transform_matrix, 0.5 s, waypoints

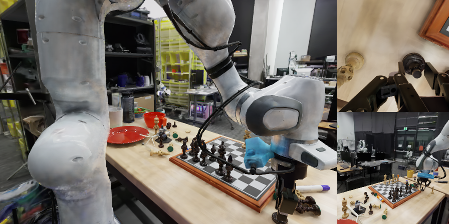R 380 -286 31, -1 -1 -100, 91 41 -1, 36. Camera -99 -388 398, 64 72 -25, 75 -66 0
matrix: -0.410 0.912 -0.008 0.380 0.912 0.410 -0.009 -0.286 -0.005 -0.011 -1.000 0.031; gripper: 0.036

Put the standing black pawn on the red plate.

matrix: -0.410 0.912 -0.002 0.382 0.912 0.410 -0.003 -0.286 -0.002 -0.003 -1.000 0.029; gripper: 0.000
